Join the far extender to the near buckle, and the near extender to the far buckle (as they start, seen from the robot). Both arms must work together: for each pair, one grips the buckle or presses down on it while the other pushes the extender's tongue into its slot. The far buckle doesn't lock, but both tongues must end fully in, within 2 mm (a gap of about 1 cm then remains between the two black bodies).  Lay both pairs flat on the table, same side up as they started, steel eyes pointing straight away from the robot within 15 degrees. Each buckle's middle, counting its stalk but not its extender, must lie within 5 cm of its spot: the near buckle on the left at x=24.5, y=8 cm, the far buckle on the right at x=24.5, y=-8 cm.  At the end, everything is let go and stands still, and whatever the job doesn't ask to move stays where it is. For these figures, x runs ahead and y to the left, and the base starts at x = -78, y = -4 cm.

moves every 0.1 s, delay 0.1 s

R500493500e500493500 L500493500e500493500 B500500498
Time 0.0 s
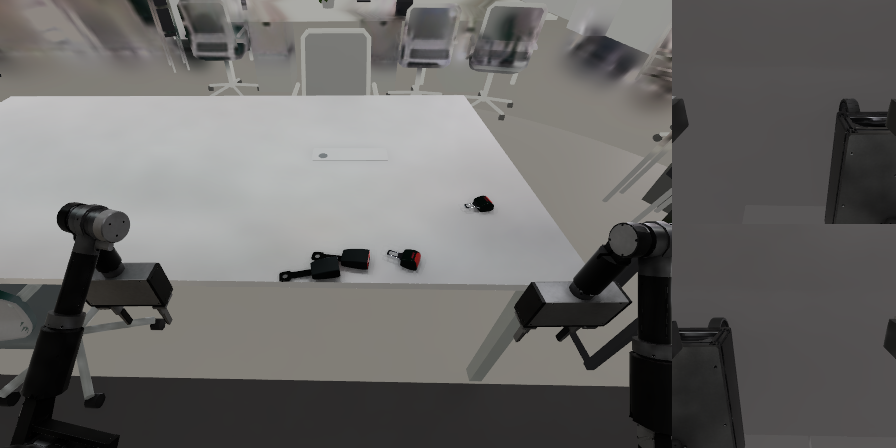C543 R606661330499600502600501500082e616646266 L395663345500600496600500498082e388642280 E500543

R498487501e498487500 L500486499e501487500
R498484501e498483500 L500482499e501483500
R499483501e499483499 L500482500e500482500
R499483501e499482500 L500482500e500482500
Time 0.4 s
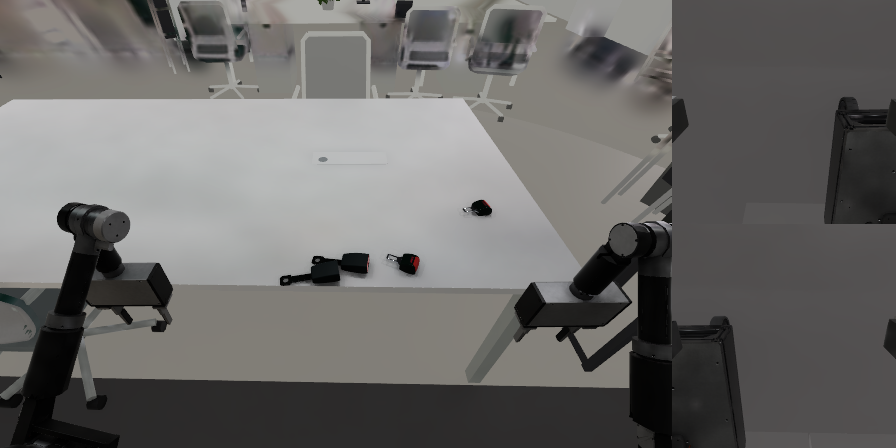C543 R605660330499600502600501501082e616647266 L394662341500600496600500500082e387642276 E500543

R499483500e499483500 L500482499e501483500
R499483500e499483500 L500482499e501483500
R499483501e499482500 L500482500e500482500
R499483501e500482500 L500482500e500482500
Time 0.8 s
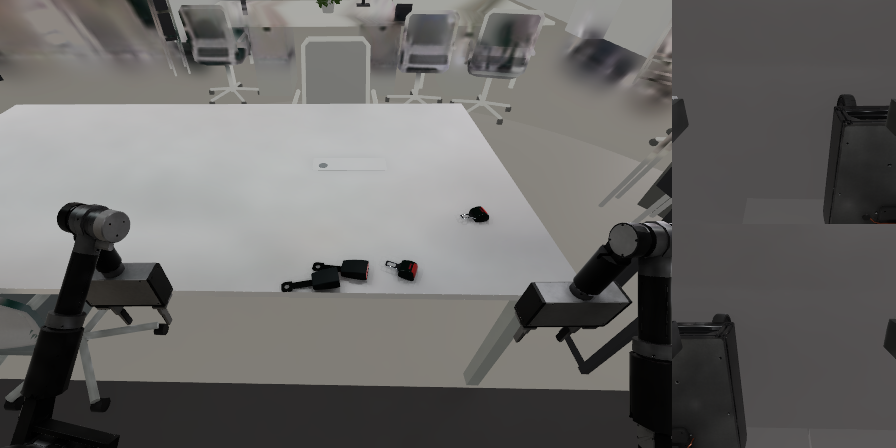C543 R605659331499600502600501500082e616646268 L394661345500600496600500499082e387641280 E500543

R499483501e499483500 L500482500e500483500
R500483500e499483499 L500482500e500483500
R499483500e500482499 L500482500e501483499
R499483500e500482500 L500482499e501483499
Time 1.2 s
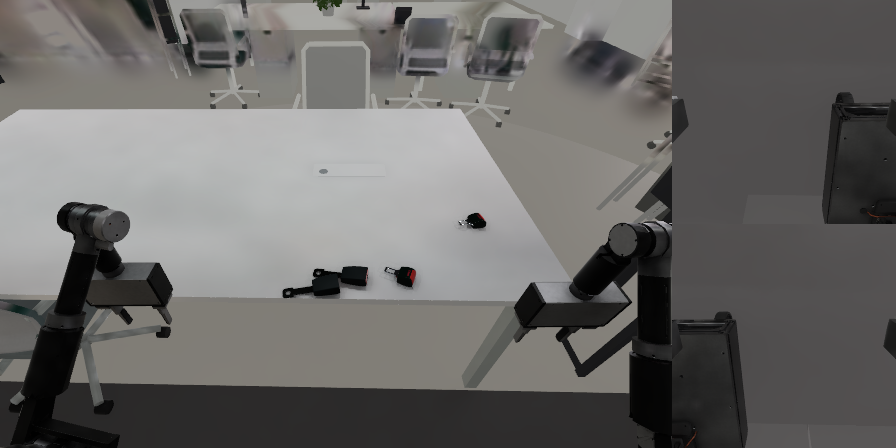C543 R601660327499600502600501501082e612647264 L390662339500600496600500500082e384642274 E500543

R500483500e499483500 L501482499e500483499
R500487501e499487500 L500487500e500487500
R499494501e499494500 L500494500e501494500
Re499498498 Le501498499
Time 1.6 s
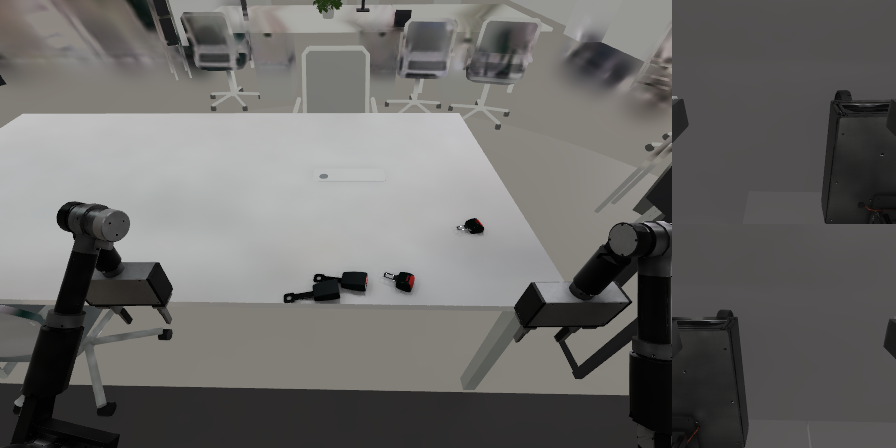C543 R604661332499600502600501501082e615648269 L393663344500600496600500500082e386643278 E500543

Re499498498 Le500498498
Re499498498 Le500498498
Re499498498 Le501498498
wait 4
B505499500
B510499500
B515498500
B518497500
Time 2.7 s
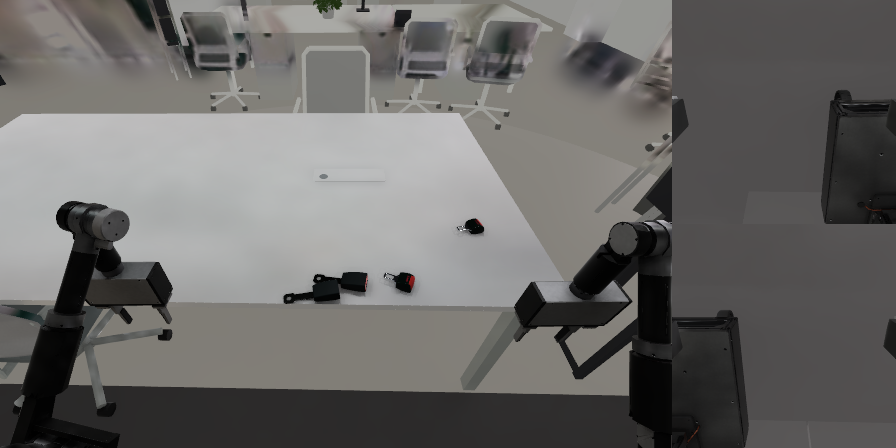C543 R604661333499600502600501501082e615648270 L393663344500600496600500500082e387643279 E500543

B519497500
B519496500
B519497500
B519497500
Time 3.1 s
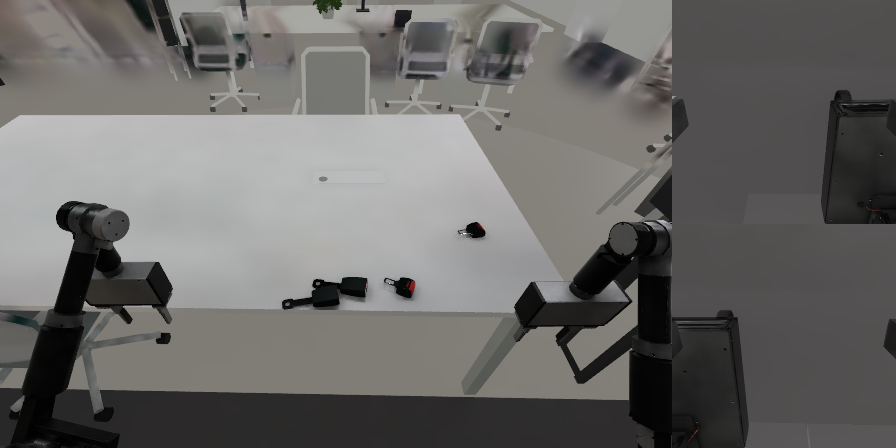C543 R606660336499600502600501502082e618647273 L395662347500600496600500500082e389642282 E500543

B519497500
B520496500
B520496500
B520496500
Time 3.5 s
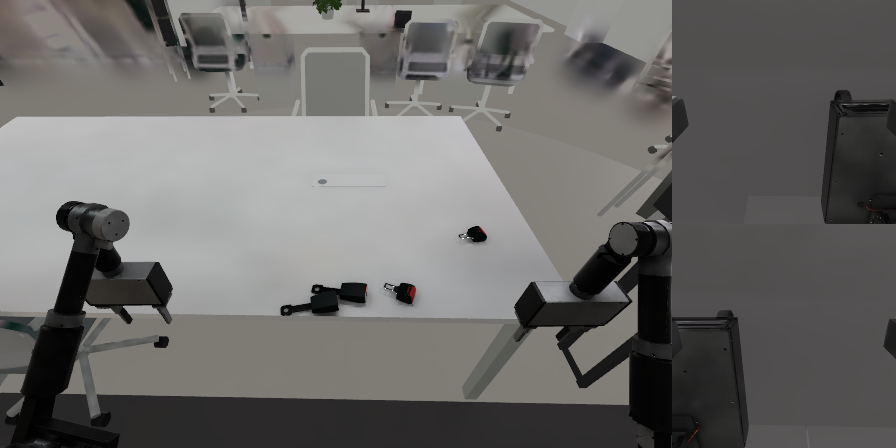C543 R610658336499600502600501501082e622645273 L400660348500600496600500500082e393641283 E500543

B519496500
B519497500
B519497500
B519497500
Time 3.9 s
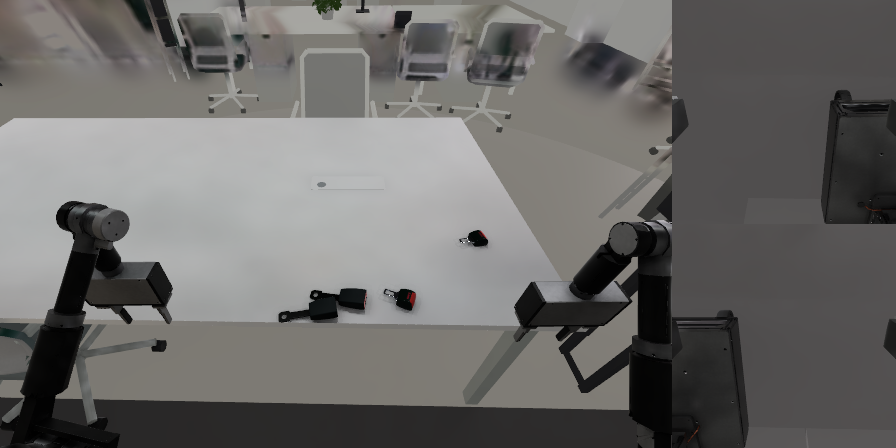C543 R604661335499600501600501502082e616648272 L393663345500600496600500500082e387643280 E500543

B519497500
B519496500
B519496500
B520496500
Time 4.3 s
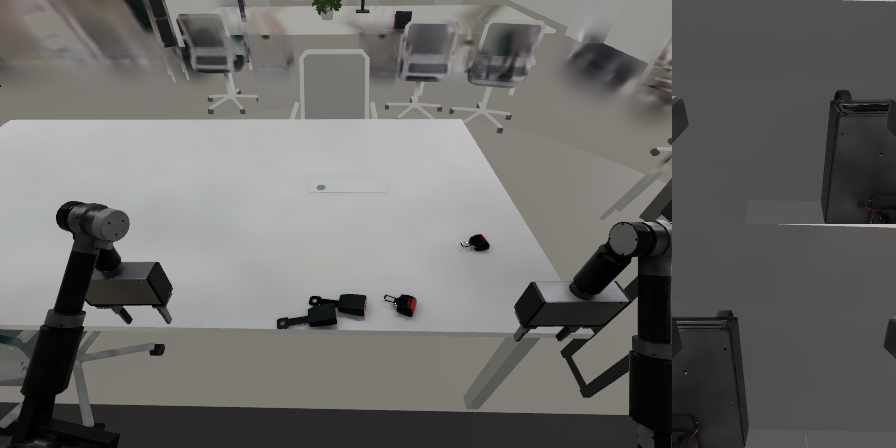C543 R604659334499600502600501501082e615646270 L394661347500600496600500499082e387641282 E500543

B520497500
B520497500
B519497500
B519496500
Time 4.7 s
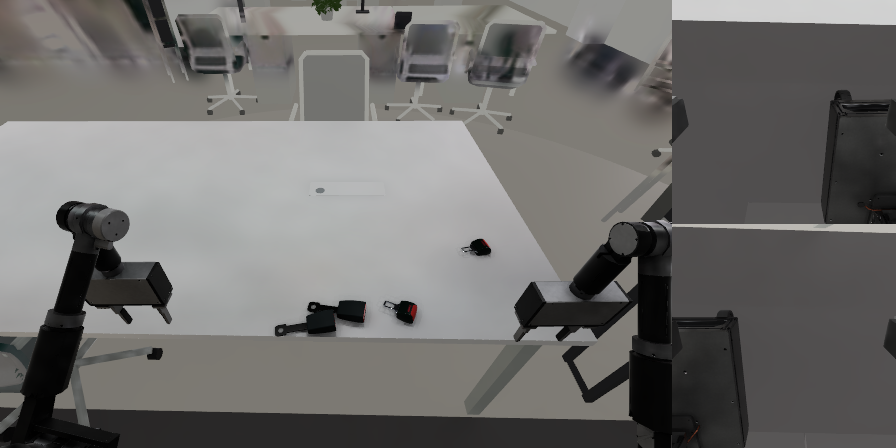C543 R605663336499600502600501502082e616650273 L394665347500600496600500500082e388646282 E500543

B519496500
B519496500
B519497500
B519497500
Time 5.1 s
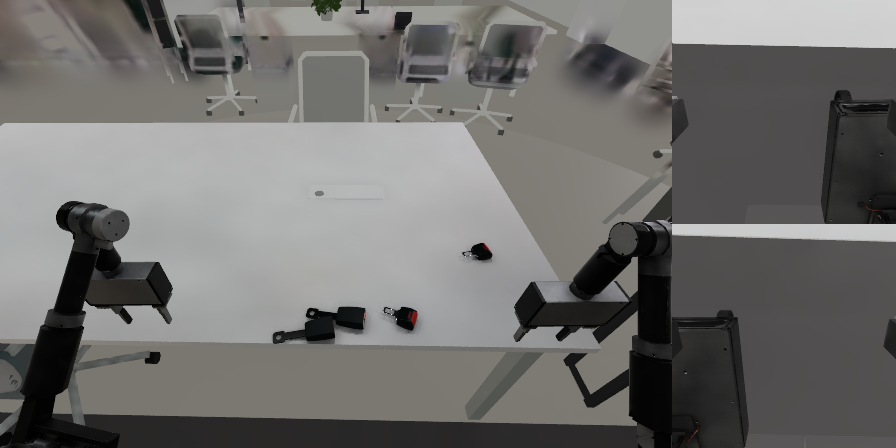C543 R607659334499600502600501501082e619646271 L397661347500600496600500499082e390641281 E500543

B519497500
B519496500
B520496500
B520496500
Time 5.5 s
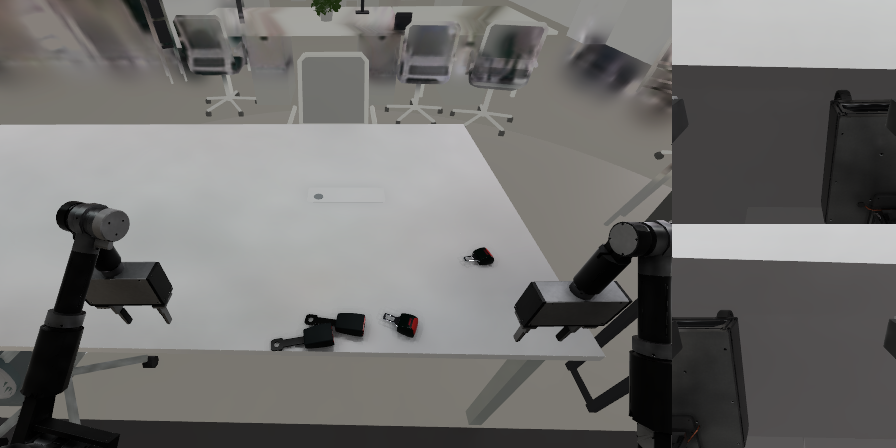C543 R604660333499600502600501501082e616647270 L394661346500600496600500499082e387642281 E500543

B520497500
B519497500
B519497500
B519497500
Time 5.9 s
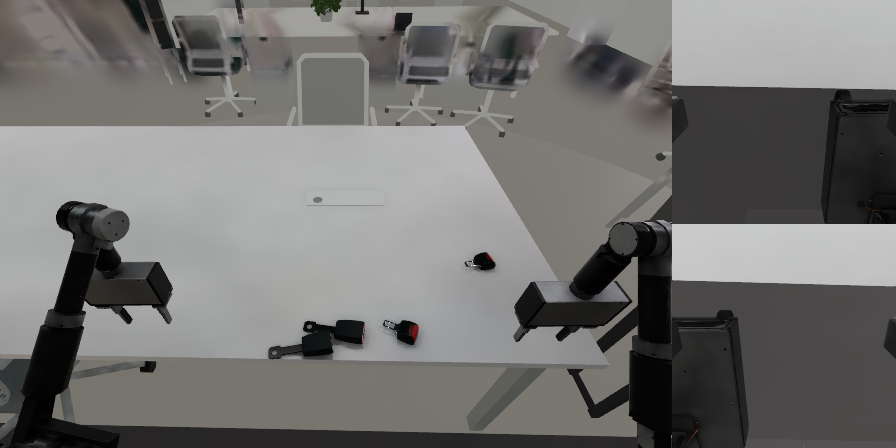C542 R607658337499600502600501501082e618645274 L396660350500600496600500499082e389640284 E500543

B519496500
B519496500
B519496500
B519496500
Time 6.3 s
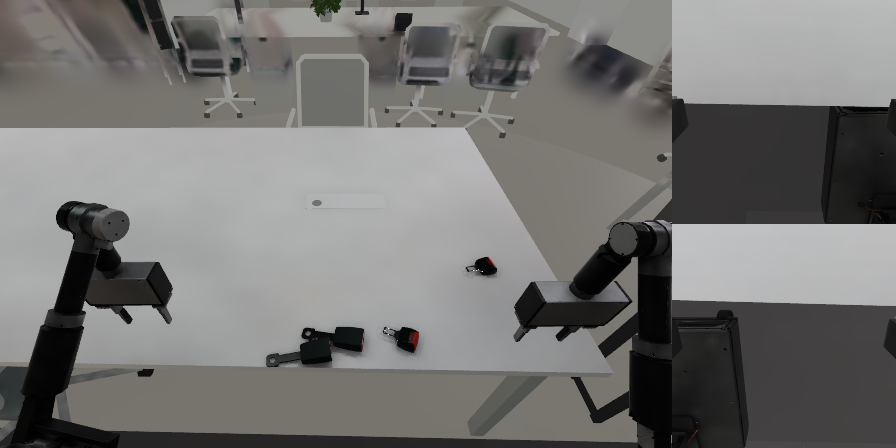C543 R604660335499600501600501503082e616647272 L393662344500600496600500501082e387643278 E500543

B519497500
B520497500
B520497500
B520497500
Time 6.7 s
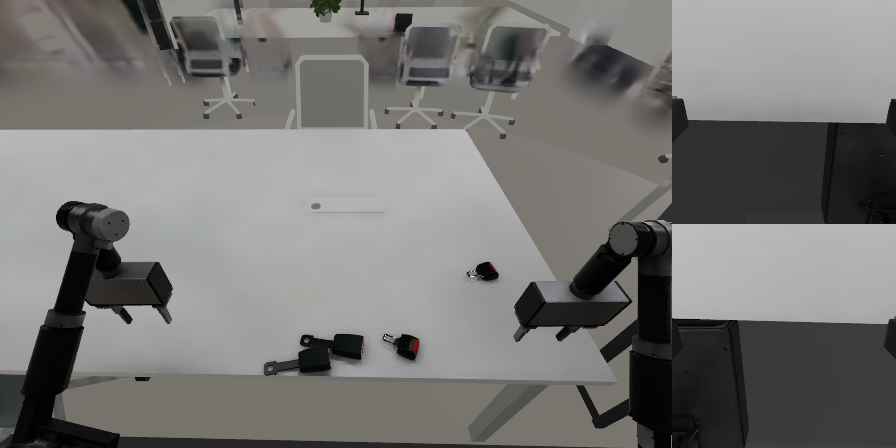C543 R605660334499600502600501501082e617647271 L395661346500600496600500500082e388642281 E500543

B519496500
B519496500
B519496500
B519497500
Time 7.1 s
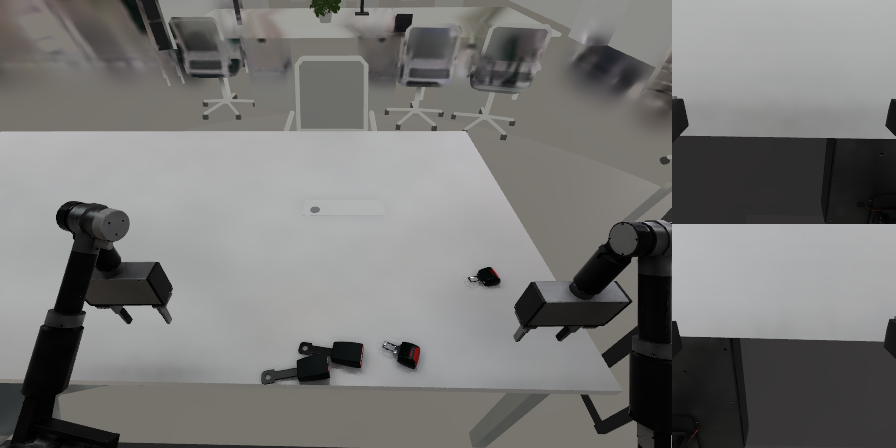C543 R604660332499600502600501501082e616647269 L394662345500600496600500499082e387642280 E500543

B519497500
B519497500
B519496500
B519496500
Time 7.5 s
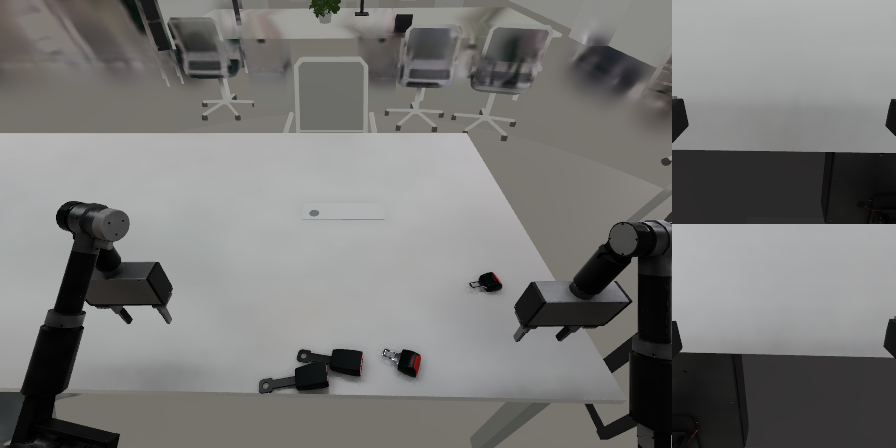C544 R605661332499600502600501501082e617648268 L395663344500600496600500500082e388644278 E500543

B520496500
B520497500
B520497500
B519497500
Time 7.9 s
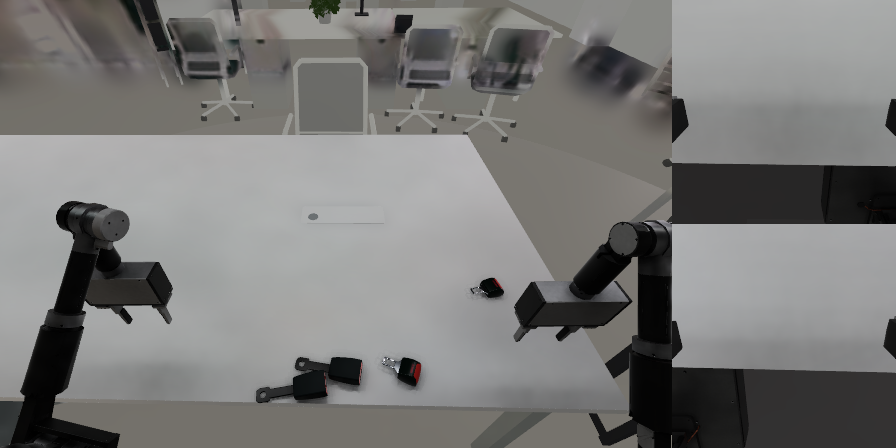C543 R604661334499600502600501502082e616648271 L394663345500600496600500500082e387643279 E500543

B519496500
B519496500
B519496500
B519497500
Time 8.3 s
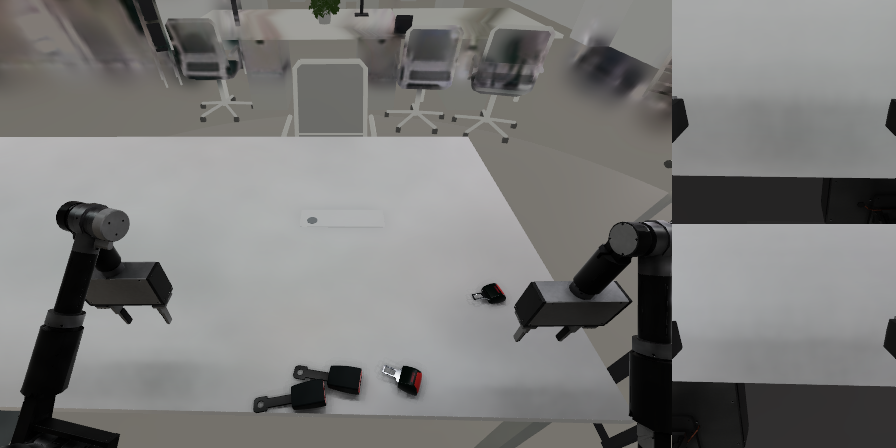C543 R603657330499600502600501500082e613644267 L392659345500600496600500498082e385639280 E500543

B519497500
B519497500
B519496500
B515497500
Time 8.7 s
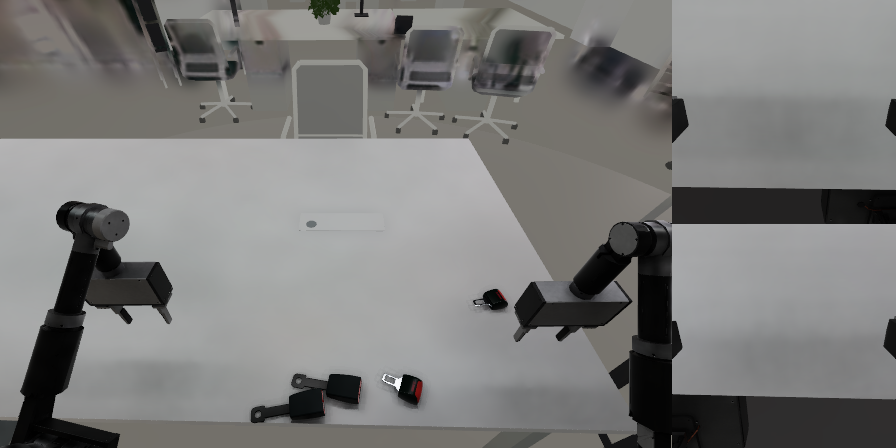C543 R606662334499600502600501501082e617649270 L395664345500600496600500500082e389645280 E500543

B510498500
B505498500
hold
hold
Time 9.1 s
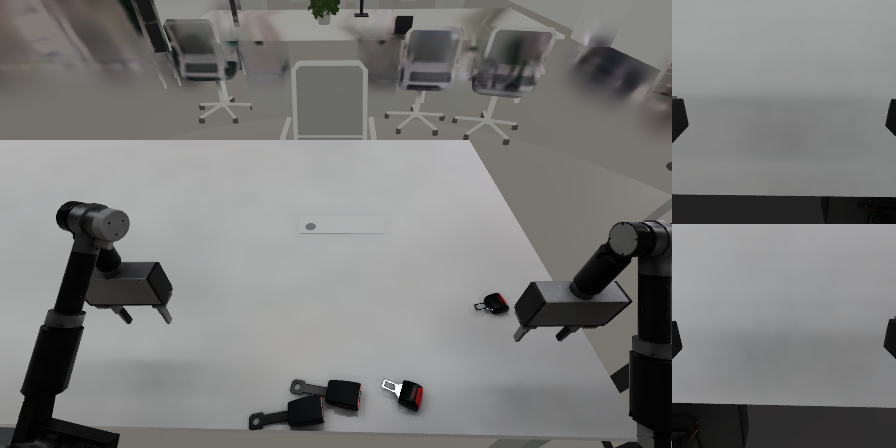C543 R606663334499600501600501503082e618650271 L395665343500600496600500501082e390645277 E500543

hold
R498500499501499500500 L503500499500499500500
R496500499501498500500 L507500498500497500500
R486502497504493500500 L524501493501491500500
R477503494507488500500 L538503489502486500500
R468505489508483501500 L554505484503482500500
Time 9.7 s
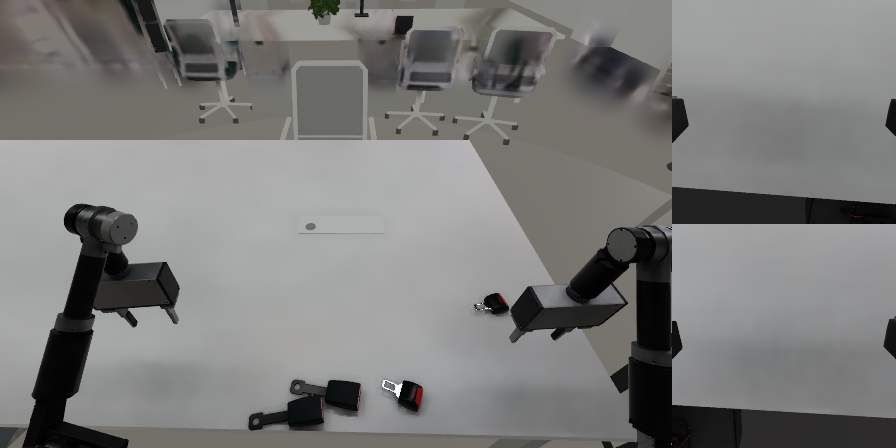C543 R600663333499600508599500513082e617652266 L404665341500600498599500515082e399647275 E500543

R462506488509480502500 L564506481503478500500
R460507487510480503500 L568506480502478500500
R460507487510480503500 L569505480502477500500
R460507487509480504500 L569505480503477501500
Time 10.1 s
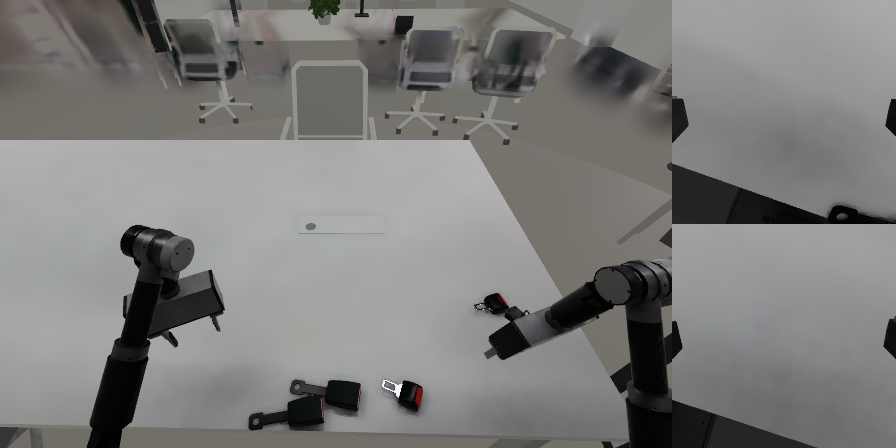C543 R581666328488597523589500546082e616656253 L435668333498600504584500554082e422651266 E500543

R460507487509480505500e508504469 L569506479502477501500e536500479
R460508486509480506500e510502469 L569506478502477501500e530497482
R461507486508479506500 L566505480502478503500
R461507486507480507500 L569505479501478502500
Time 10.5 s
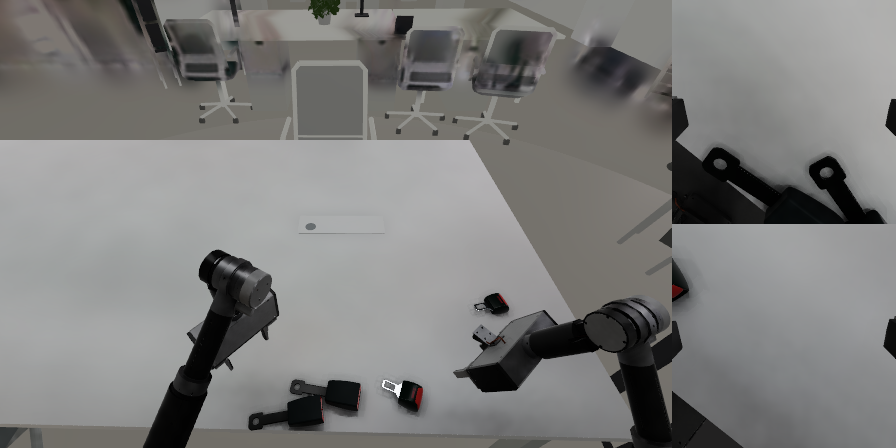C543 R562669322469590529569500572082e618657241 L465670325493600505558500581082e436649261 E500543

R460507487507480508500 L567505479501477502500e505494514
R461507487506480508500 L564505480501478503500e501491526
R462507487505480508500 L562504482502479504500
R470506489504485507500 L549502487502483503500
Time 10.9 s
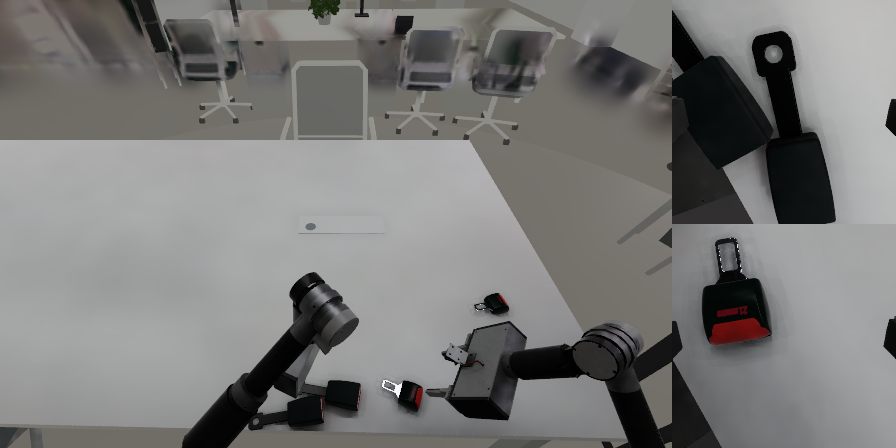C543 R547671317451583526546499589082e619658234 L489673318488599503529500596082e441646266 E500543

R478504492503489506500 L537502490501487502500
R488502495501493503500 L520501495500493502500
R496501498 L507499500
L503499500
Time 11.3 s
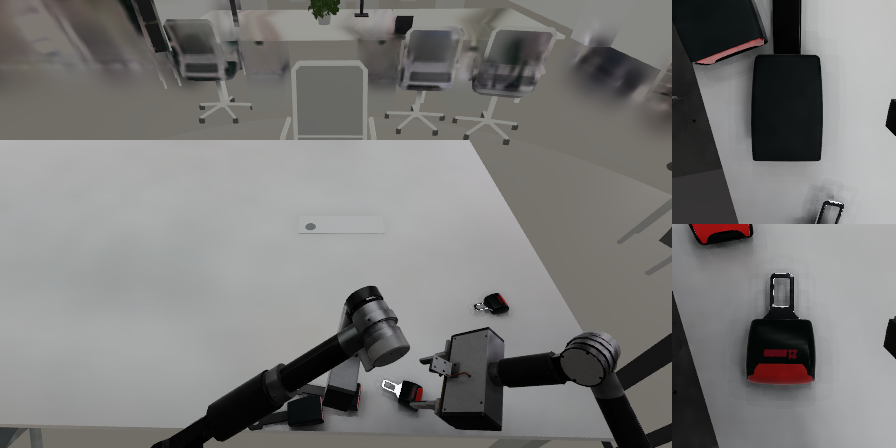C543 R541672314444580522537499593082e620657231 L500673315486599502518500598082e443641275 E500543

hold
hold
hold
R500504501500500500488 L501504500500499500488
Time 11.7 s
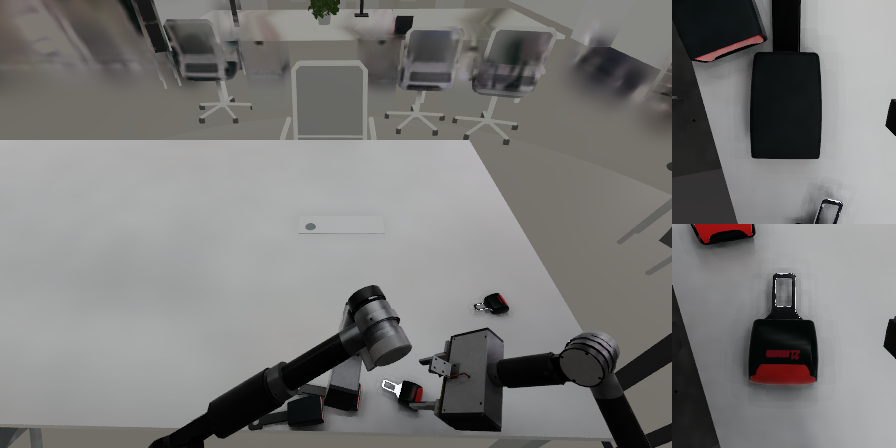C543 R540672315444580522537499593078e620657230 L501674315486599502518500598078e443641275 E500543

R500508500500500500488 L502508500501499500488
R499519500 L507519498
R498529500500501500500 L511529497
R499526499500502500500 L512526496
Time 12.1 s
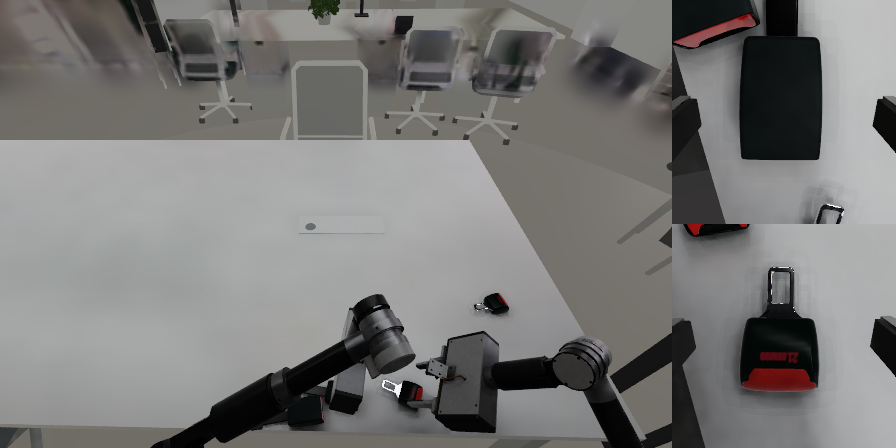C543 R540681315444580524538499593071e620657227 L504682315486599503517499599071e442642274 E500543

R499519498 L512519496500501500500e503501496
R499515499 L508515497
R499513499500501500500 L503513499
R500511499 L501511499
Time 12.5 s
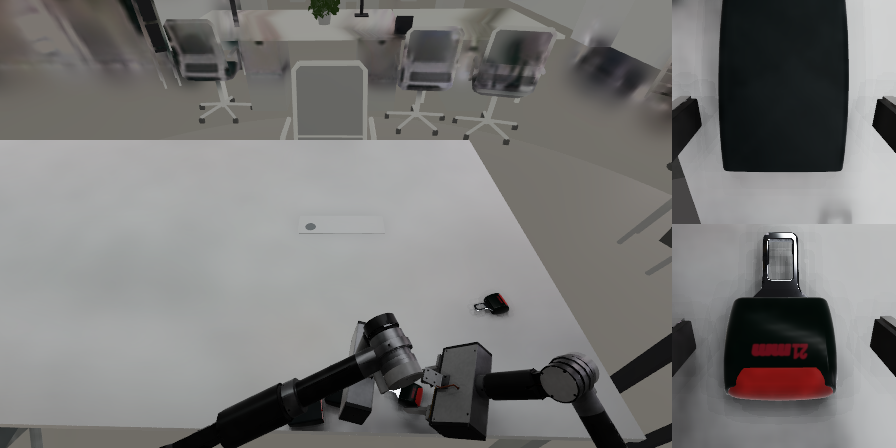C543 R539687315445580525539499592071e620657223 L507689314486599504518499598071e443642273 E500543

R500510499 L500509499
R500506500 L499506500
R500503499 L499502500e502502494
Le503501494
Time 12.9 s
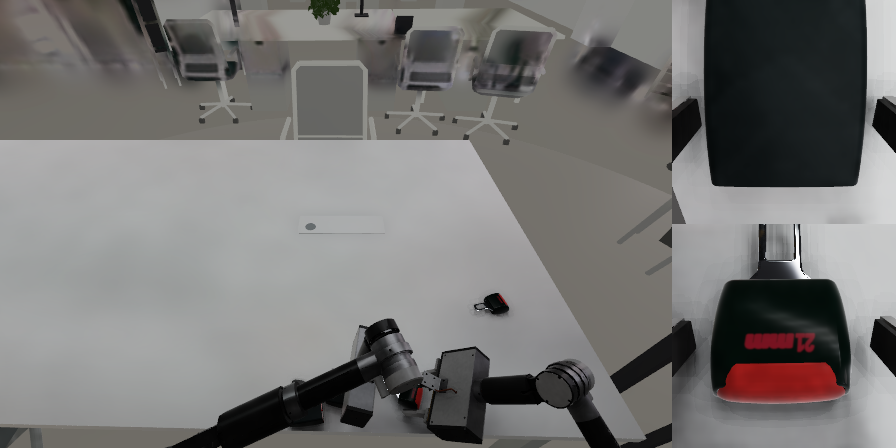C543 R539690315445580524539499592071e620657221 L507691314486599504518498598071e442643272 E500543

hold
hold
hold
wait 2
R500499500500500500460 L500500500500500500460
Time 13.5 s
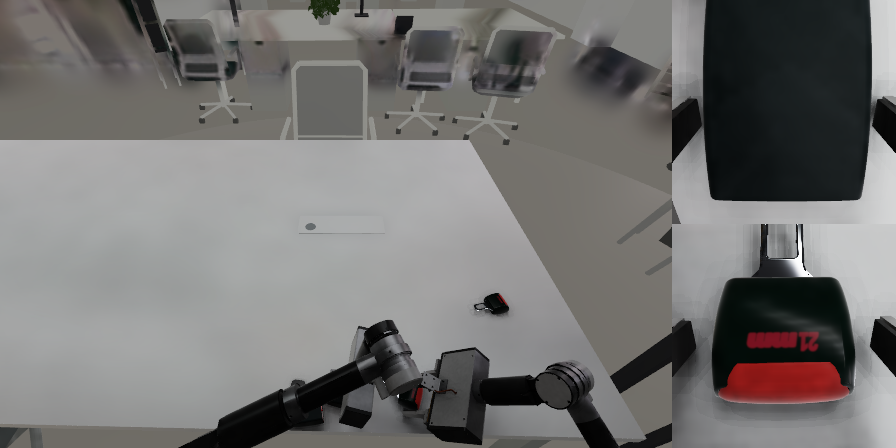C543 R539690315445580524539499592060e620657221 L507692314486599504518499598060e443643271 E500543

R500499500500500500460 L500500500500500500460
R500500500500500500460 L500500500500500500460
R500500500500500500460 L501500500500500500460
R500499500500500500460 L500500500500500500460
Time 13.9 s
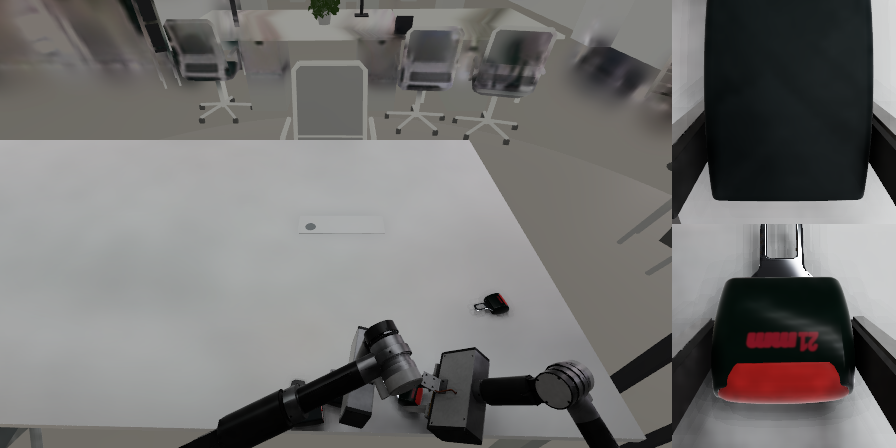C543 R539690315445580524539499592049e620657221 L507692314486599504518499598050e443643271 E500543

R500499500
hold
R500499500 L501498500
R500497500 L501497500
R499489501500501500490 L500490501
R499483501 L499483503500502500490
R491480506500509500490 L499480519500510500490
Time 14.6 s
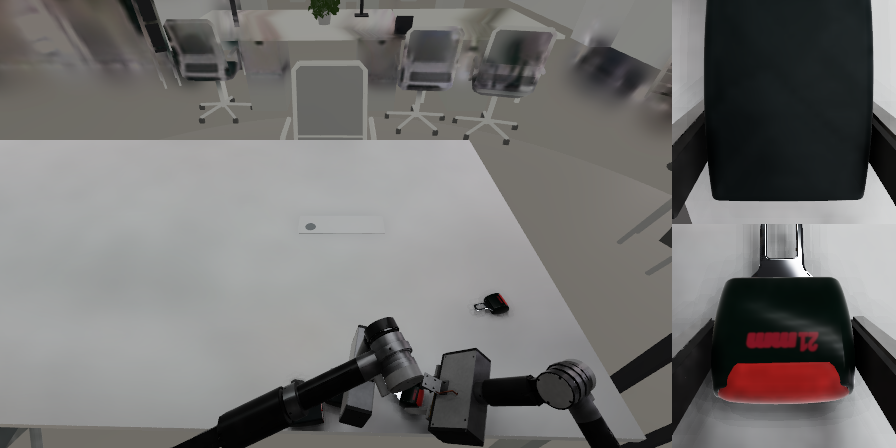C543 R540686315447581526543499590049e616657221 L507687315486599503522500598050e442640276 E500543

R484480511500518500490 L499480533500517500490
R474486515500527501490 L498486552501526499490
R467493520500534501490 L498494565500534499490
R461495524500535501490 L495496571501535501490
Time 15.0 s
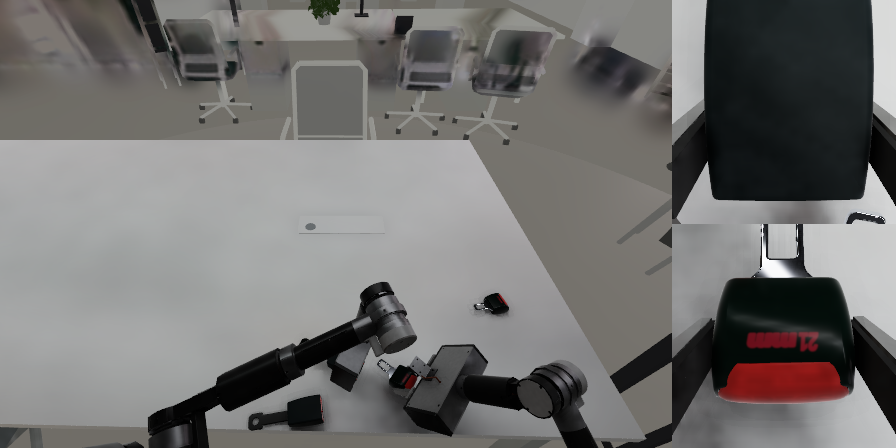C543 R530682324464581547578498562049e594656218 L507683337490599508562500578050e439631290 E500543

R459496527500536502490 L495498570501536501490
R462498532500536501490 L494498569501537500490e493469532
R460497535500534501490 L494497568501537500490e497469527
R461502538500526501490e454488543 L496503559500534500490
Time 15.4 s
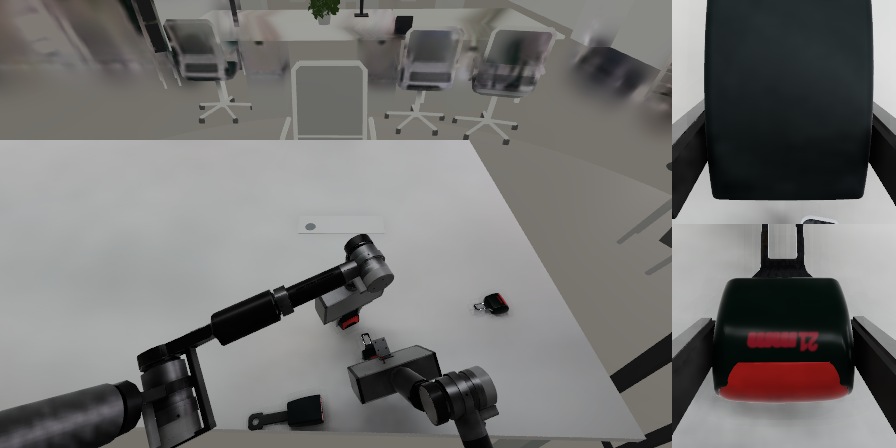C543 R514682338493580559599499513049e565652221 L505683366497599513595499530050e436618304 E500543

R463505539500518502490e478495557 L496507555501531501490
R478511536500509499490 L496512537501522501490
R485513531 L496515520500513500490
R493511521e515506533 L498513507499506500490
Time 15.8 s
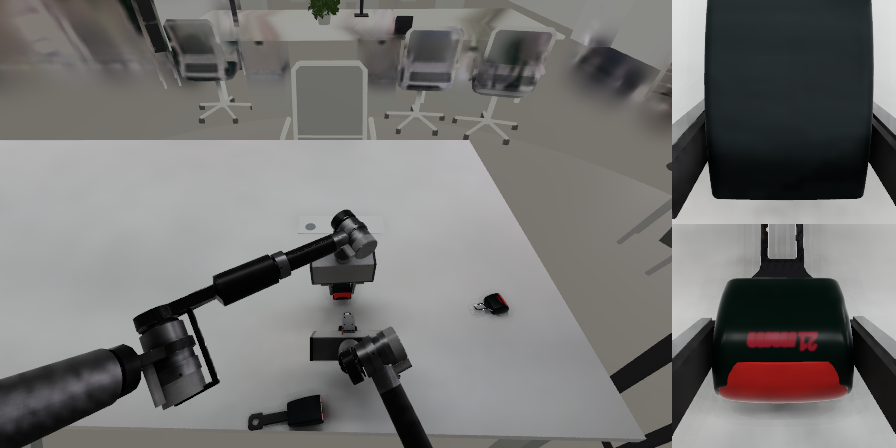C543 R505687350500580559600499501049e556649235 L503689379500599513600500502050e436610310 E500543

R499509513e523509530 L498510499
R503506510 L500507498e502507494
R502504505 L500505499e502506495
R500502502e517505516 L501503498
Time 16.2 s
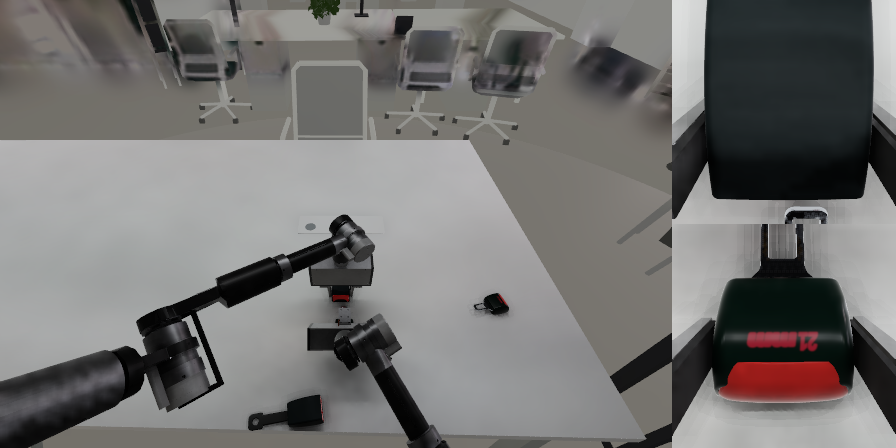C543 R504689355500580560600500501049e562651245 L503691380500599514600500501050e438610309 E500543

Re521506519
R503500502
hold
hold
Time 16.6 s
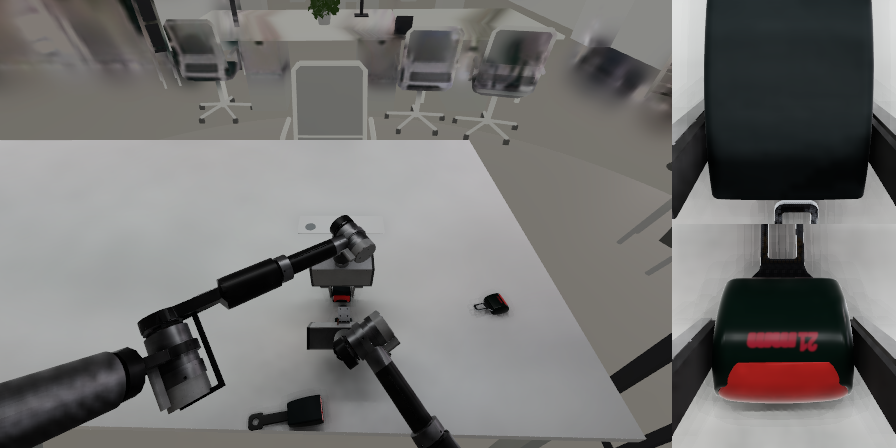C543 R504689355500580560600499501049e565652249 L503692380500599514600500501050e438611309 E500543

hold
R499499500 L500498500
R499498500 L500497500
R498497501e510501513 L500498500
R497497502500501500490e512501518 L500498500
R499498508 L500498500
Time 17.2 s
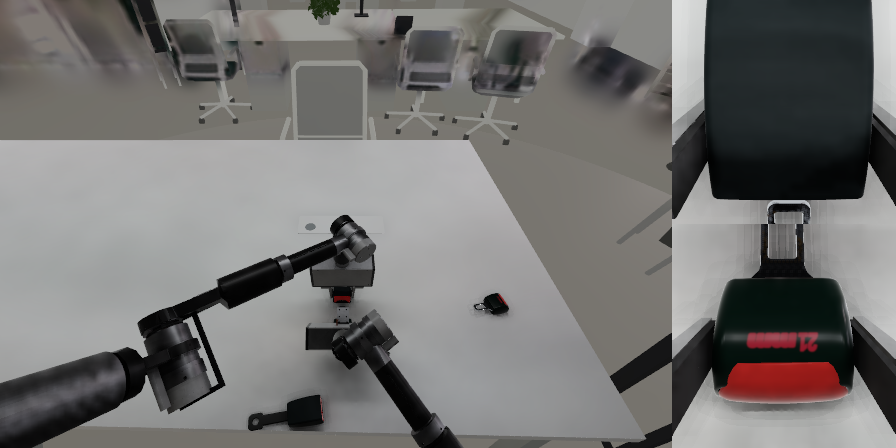C543 R503689355501580560600499500049e567652253 L503691379500599513600500500050e438611309 E500543

R499499510
R500499511e509499518
R501499512e512498521
R502499514
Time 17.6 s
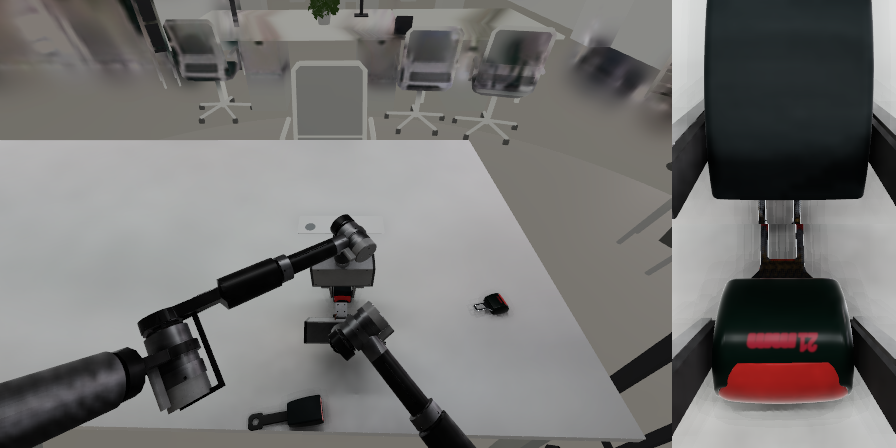C543 R503689359500581559600499501049e568651258 L503691379500599514600500500050e438611309 E500543

R501499514
R501499512 L500500500501501500490
R500500500500500500490 L500500500500500500490 B500500500
R500500500 L500500500500500500490
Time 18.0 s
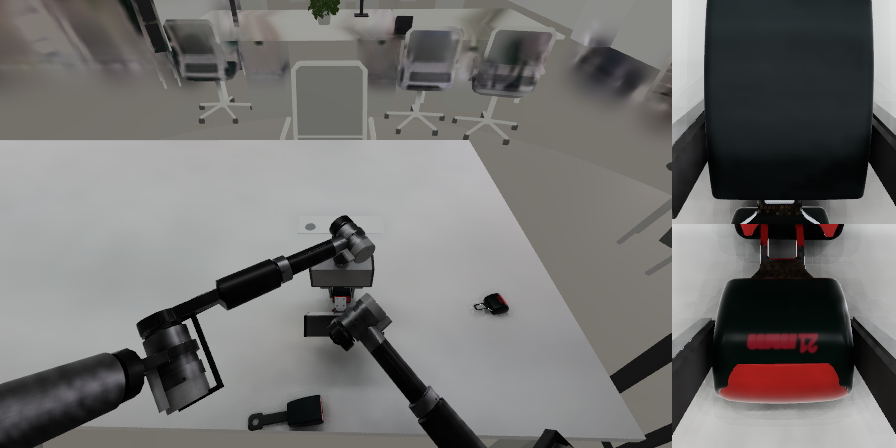C543 R503689361501581559600498501049e569651262 L503691379500599513600500500050e437611309 E500543

R501503506
R500500503
hold
hold
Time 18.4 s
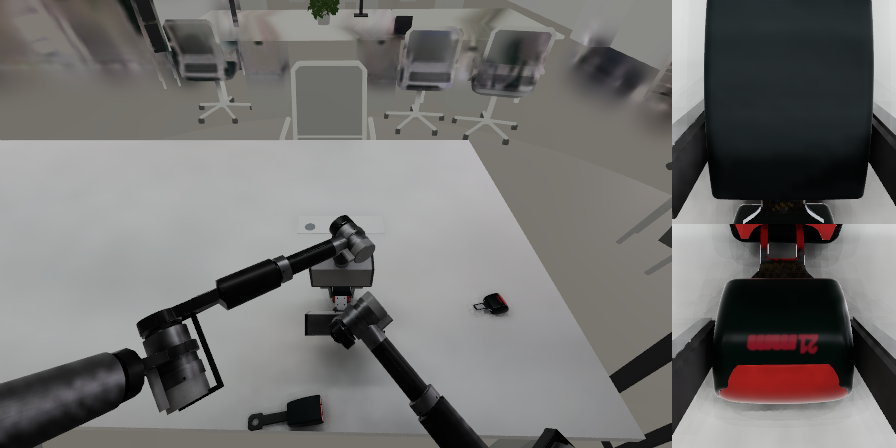C543 R502689362500581559600499501049e570651263 L503691379500599513600500500050e437611308 E500543

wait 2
R501499501
R501499502e509499512 L500500500501500500490
R501500503e511498516
R502499506 L500501500501500500490
R501499506
R501499506
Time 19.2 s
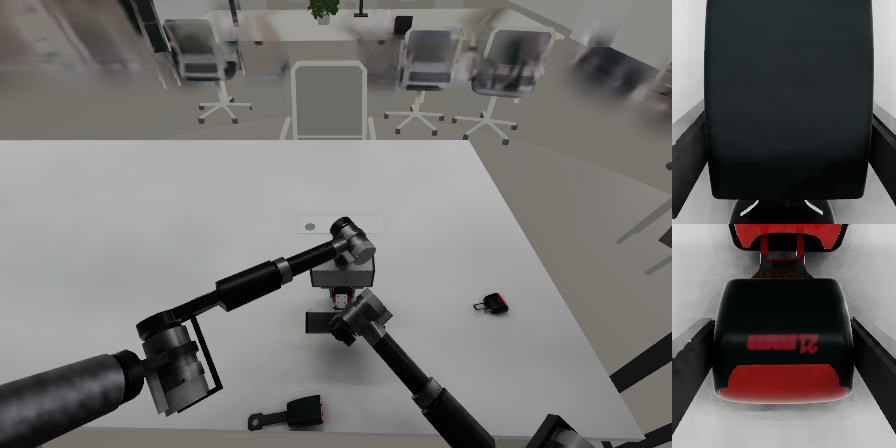C543 R503689364500581559600499502049e572650268 L503691379500599515600500500050e437612308 E500543

R500499506e506496513
R500500505e507496515
R502498507
R501499506
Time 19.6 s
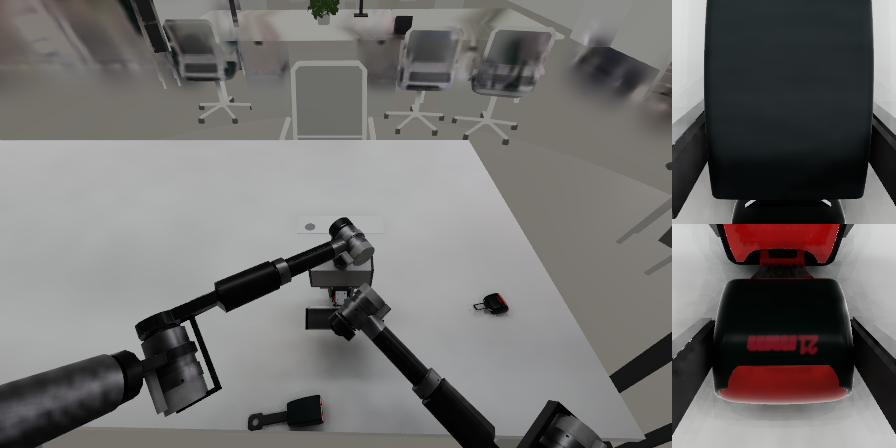C543 R502689366500581559600499502049e573649271 L502691380500599516600500500050e437612308 E500543

R501499505 L500501500
R501499504e505496511
R500500503e506496512
R501499504
